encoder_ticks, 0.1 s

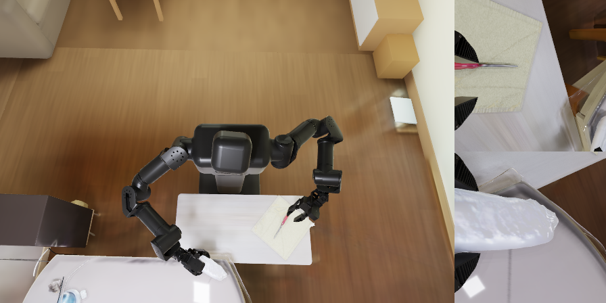R joints -52 -50 56 -107 -41 58 31, 498 -130 117, 26 52 -82, 89 -46 -1, 72. L joints 57 43 52 -142 45 56 -42, 256 331 139, 41 -53 -74, -56 -79 26, 42. Camera 401 -15 1595, -33 0 -94, -1 100 0
1462,1483,2680,831,1583,2710,2401,72,2693,2537,2641,432,2559,2682,1569,42

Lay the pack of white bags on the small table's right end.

1486,1428,2621,754,1521,2712,2373,31,2693,2537,2641,432,2559,2682,1569,42
